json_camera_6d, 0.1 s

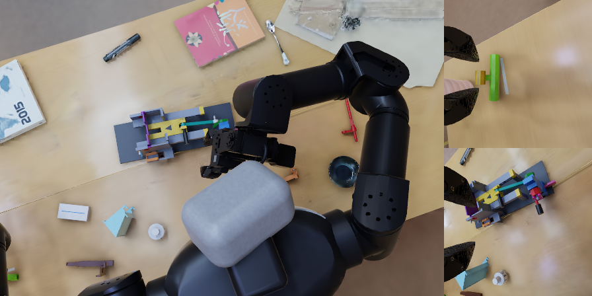R -41 19 1155, -38 11 92, -12 98 -17, 54. L -622 360 1307, 4 59 80, 100 -9 2, 40. Camera 1403, 0 -16 -99
{"right": {"position": [-0.041, 0.019, 1.155], "rotation": [0.915, 0.178, 0.362, -0.124, 0.978, -0.167], "gripper": 0.054}, "left": {"position": [-0.622, 0.360, 1.307], "rotation": [-0.088, -0.799, 0.595, 0.995, -0.094, 0.021], "gripper": 0.040}}

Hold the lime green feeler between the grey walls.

{"right": {"position": [-0.041, 0.020, 1.155], "rotation": [0.915, 0.178, 0.361, -0.124, 0.978, -0.167], "gripper": 0.054}, "left": {"position": [-0.618, 0.366, 1.314], "rotation": [-0.086, -0.799, 0.595, 0.995, -0.095, 0.016], "gripper": 0.040}}
